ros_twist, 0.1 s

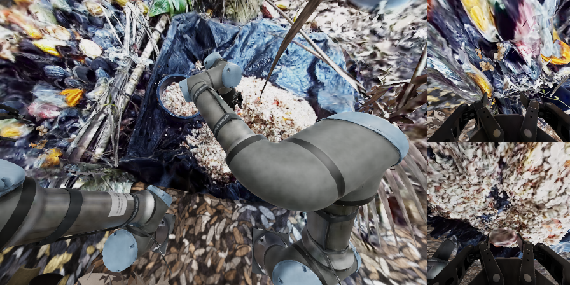R 660 -87 202, -17 -46 -87, 89 -44 6, 64. L 340 749 437, 10 -5 -99, 93 -34 11, 79. Camera 228 -40 803, 36 11 -93, 13 -99 -7

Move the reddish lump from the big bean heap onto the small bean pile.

right_twist: {linear: {x: -0.207, y: 0.175, z: -0.189}, angular: {x: 0.17, y: -0.08, z: -0.10}}
right_gripper: {position: 0.024}
left_twist: {linear: {x: 0.000, y: 0.000, z: 0.000}, angular: {x: 0.00, y: 0.00, z: 0.00}}
left_gripper: {position: 0.080}
